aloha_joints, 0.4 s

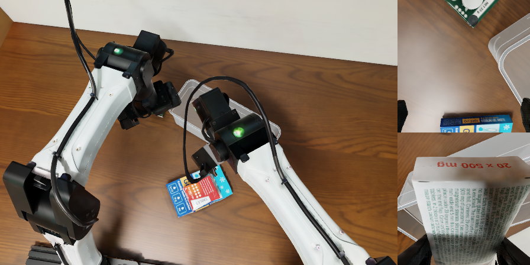R joints 37 108 95 -64 18 -100, 359 -48 171, 35 -12 -93, 69 70 17, 47. L joints -12 119 111 -79 2 -42, 406 163 160, 5 -3 -100, 51 -86 6, 89. Camera 156 13 777, 33 4 -94, 13 -99 1
[-0.204, 2.073, 1.938, -1.383, 0.042, -0.738, 1.00, 0.642, 1.883, 1.667, -1.124, 0.311, -1.752, 0.53]

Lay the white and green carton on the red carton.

[-0.130, 2.407, 2.233, -1.347, 0.031, -1.393, 1.00, 0.912, 1.884, 1.579, -1.059, 0.339, -1.631, 0.46]
